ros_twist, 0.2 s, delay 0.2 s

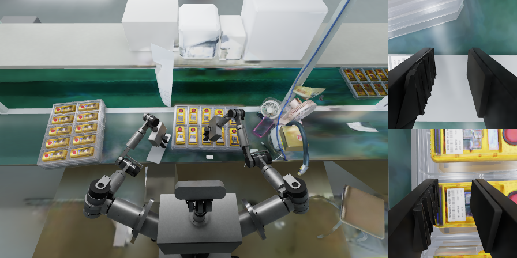R 514 -76 110, 2 44 -90, 100 -5 -1, 30. L 495 206 46, -8 -24 -97, -96 29 1, 30. Camera -180 31 1315, 53 -2 -85, -2 -100 1

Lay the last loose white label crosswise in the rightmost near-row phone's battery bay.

right_twist: {linear: {x: -0.184, y: -0.049, z: 0.013}, angular: {x: -0.19, y: -0.01, z: -0.03}}
right_gripper: {position: 0.029}
left_twist: {linear: {x: 0.000, y: 0.000, z: 0.000}, angular: {x: 0.00, y: 0.00, z: 0.00}}
left_gripper: {position: 0.029}
